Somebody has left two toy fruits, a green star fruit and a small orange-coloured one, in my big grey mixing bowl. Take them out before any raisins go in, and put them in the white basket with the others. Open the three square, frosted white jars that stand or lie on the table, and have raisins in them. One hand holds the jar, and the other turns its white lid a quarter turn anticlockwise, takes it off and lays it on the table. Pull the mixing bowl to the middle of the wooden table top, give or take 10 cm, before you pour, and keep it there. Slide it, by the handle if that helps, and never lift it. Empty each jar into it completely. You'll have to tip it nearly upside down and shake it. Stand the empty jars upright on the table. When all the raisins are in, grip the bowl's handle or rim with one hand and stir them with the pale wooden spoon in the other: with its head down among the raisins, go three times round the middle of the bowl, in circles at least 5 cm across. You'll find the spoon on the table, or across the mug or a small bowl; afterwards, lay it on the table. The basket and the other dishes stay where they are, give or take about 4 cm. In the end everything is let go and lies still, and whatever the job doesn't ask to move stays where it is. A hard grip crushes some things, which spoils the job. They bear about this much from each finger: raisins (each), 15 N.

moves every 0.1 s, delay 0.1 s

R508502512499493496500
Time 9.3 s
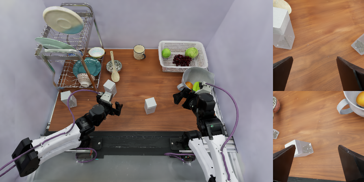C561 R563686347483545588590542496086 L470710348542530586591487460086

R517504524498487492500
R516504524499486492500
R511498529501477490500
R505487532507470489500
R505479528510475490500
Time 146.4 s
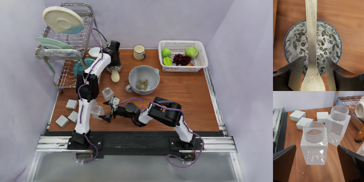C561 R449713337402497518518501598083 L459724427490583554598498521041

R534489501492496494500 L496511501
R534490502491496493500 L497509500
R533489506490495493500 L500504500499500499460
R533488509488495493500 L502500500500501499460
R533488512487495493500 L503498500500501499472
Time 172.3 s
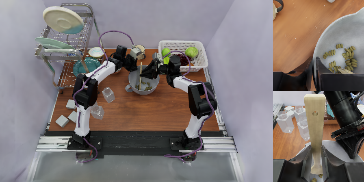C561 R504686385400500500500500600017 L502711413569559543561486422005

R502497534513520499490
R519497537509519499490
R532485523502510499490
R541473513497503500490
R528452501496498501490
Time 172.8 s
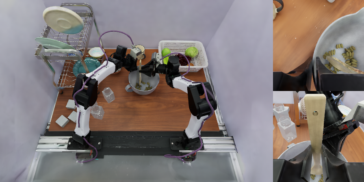C561 R507687394401501517517491598017 L502711413569559543561486422005

R511428492499494502490
R497433487502493502490
R493449485503494502490
R494474487501495501490
R494488490499496500490
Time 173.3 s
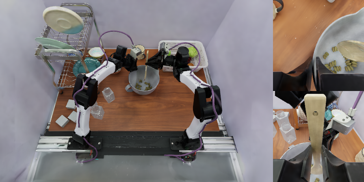C561 R514673396401500517517493598017 L502711413569559543561486422005

R495488492500497500490
R495487493502497500490
R495485495503498501490
R497484496504498501490
R499487498504499501490
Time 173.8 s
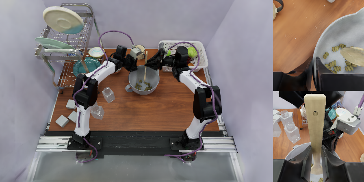C561 R513673394401502514514496599017 L502711413569559543561486422005

R501490499503500501490
R501495500
hold
hold
hold
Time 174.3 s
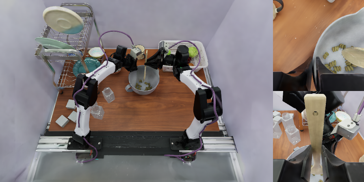C561 R512670393401501513513494599017 L502711413569559543561486422005

hold
hold
R500502501
R500503501
R500503500
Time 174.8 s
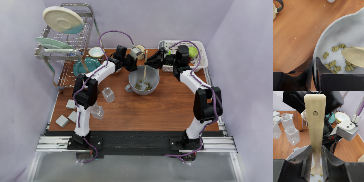C561 R512669393401500513513493599017 L502711413569559543561486422005

R500503500
R500503500
R500503500
R500503500
R500503500
R500503500
R499488499 L500500500500500500540
R497473498 L500500500500500500540
R496459497 L500500499499500499534
R496456496 L501501497
R495453494502500499490 L501502496
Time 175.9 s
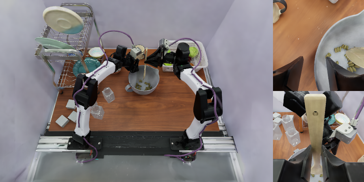C561 R512664394401500513513493599017 L501711414567558545562489422044

R495454493502501497490 L502502495
R496466496501501497490 L502502495
R496477492506503492490 L502502496
R496489488510505487490 L501502496
R494496482514507482490 L502489497
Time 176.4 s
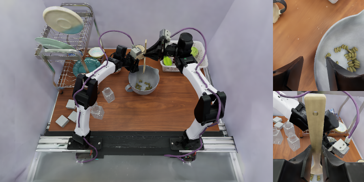C561 R510650392401502512512488599017 L501711414568558545562488422044

R493497476517508479490 L502477499
R496503470516508476490 L502466501
R498508469515509474490 L502459503
R501515471513510472490 L492463502
R503521471512511471490 L482469500496500502500
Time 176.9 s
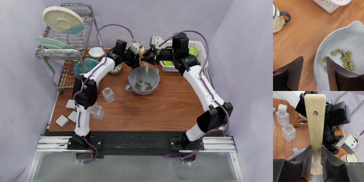C561 R505648381405521521513467594017 L503699416570555546561489422044

R506517482508509478490 L482486498495500503500
R508519484508510478490 L477492500494499503500
R509522484507511476490 L476494501495500504500
R507528479507512473490 L482495500496501503500
R505532473506511471490 L488501501498501503500
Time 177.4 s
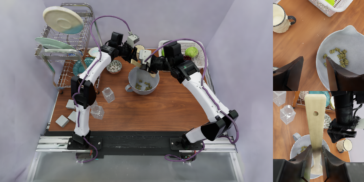C561 R504654371416543532511455589017 L498687416569555546562487423044

R509538476504512470490 L493513499496501503500
R513543481503514469490 L496517498496502504500
R513549484501514468490 L496516499497502503500
R512551485500514468490 L497515500497501503500
R512541493499512476490 L497513502498501503500
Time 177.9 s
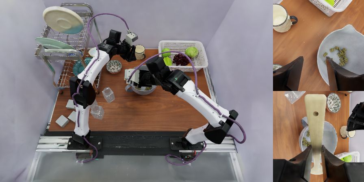C561 R502665358436565540502448586017 L496686416569556545561487422044

R510545496497512476490 L497511502
R509547496496511477490 L497506502
R507543495496510479490 L498499502
R502547492494508479490 L499494502
R503548493493508480490 L500494502
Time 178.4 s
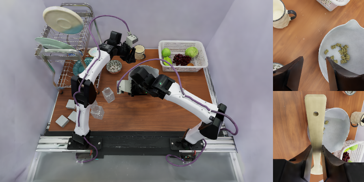C561 R502679354457580543496451587017 L496690416568559543561486422044

R502548495493508480490 L500496501
R500549495491506481490 L500498501
R499548496491505482490 L500498500
R498546496490504484490 L500498500
R498532498493503488490 L500498500
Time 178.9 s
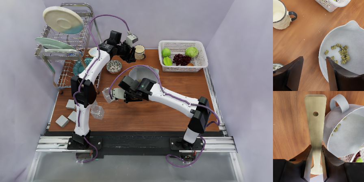C561 R500698351478591535492463593017 L496689416568559543561486422044

R497531498492502490490 L500498500
R496533498491501490490
R493540498488500490490 L500498501
R495537497489499491490
R497539496487498492490
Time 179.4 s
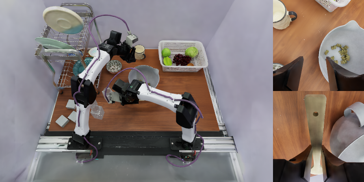C561 R497712351489596526489473596017 L496689416568559543561486422044

R498538496486497493490
R497541498485497493490
R498537499487497493490
R500534499488496494490
R501527498489496496490
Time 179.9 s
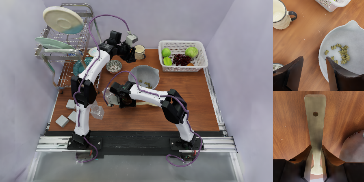C561 R495727350497599512487488598017 L496689416568559543561486422044

R500523499491496497490
R501522500492496498490
R501520501494497498490
R501517501495497499490
R502516500496498498490
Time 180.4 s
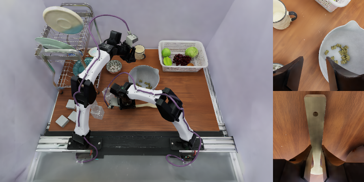C561 R495735350498600504484496599017 L496689416568559543561486422044

R503514499497498498490
R505516498497498497490
R506517498497498496490
R508520497496498496490
R509519496496498495490
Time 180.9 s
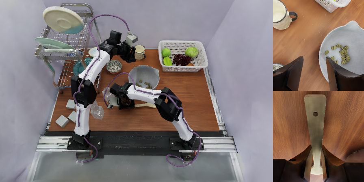C561 R493737351496600505484495599017 L496689416568559543561487422044

R510517496496498495490
R509513496496498495490
R509512496496498496490
R510511496496499495490
R510511496496499495490
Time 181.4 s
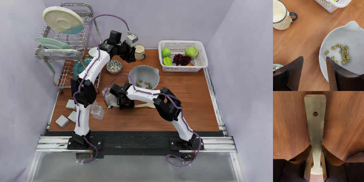C561 R493738351496600505483495598017 L496689416568559543561487422044

R510510496496499495490
R508506496497499496539
R506502497498499498539
R504500497499500499535
R503500497
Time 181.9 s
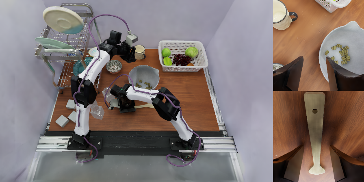C561 R494741351499600503482497598053 L496689416568559543561487422044

R503500497
R503500497
R503500497
R503500497
R503500497
R503500497
R503500497
R503500497
R503500497
R503500497
R503500497
R501477497
R499454497
R499438483
R495427472502500503500
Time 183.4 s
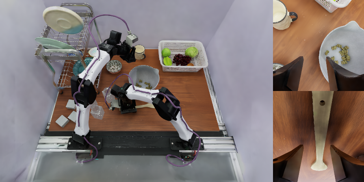C561 R496738349503600500482501598054 L496689416568559543561487422044

R498442473502501504500
R497457480502501504500
R495474493502502504500
R495485501502503503500
R494487503503502504500
